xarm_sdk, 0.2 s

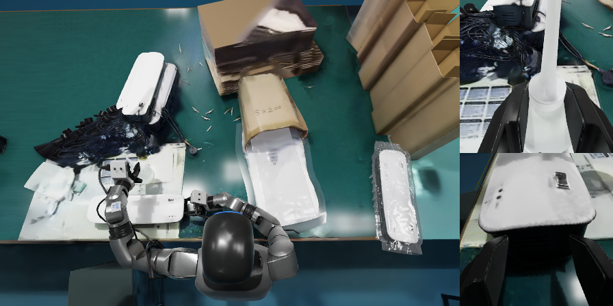R 206 181 63, -6 92 -38, 99 1 -12, 49. L 333 361 207, 90 -1 -44, -1 -100 1, 26. Camera 7 -2 1007, 42 1 -91, -1 -100 -1
right.set_servo_cartesian([205.7, 181.2, 63.3, -163.0, -66.6, 75.2])
right.set_gripper_position(512)
left.set_servo_cartesian([332.8, 361.0, 207.3, 178.3, -63.6, 1.0])
left.set_gripper_position(273)

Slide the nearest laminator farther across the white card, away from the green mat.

right.set_servo_cartesian([201.7, 202.0, 76.8, -160.5, -68.4, 73.3])
right.set_gripper_position(514)
left.set_servo_cartesian([332.9, 361.1, 207.6, 178.5, -63.6, 0.8])
left.set_gripper_position(0)
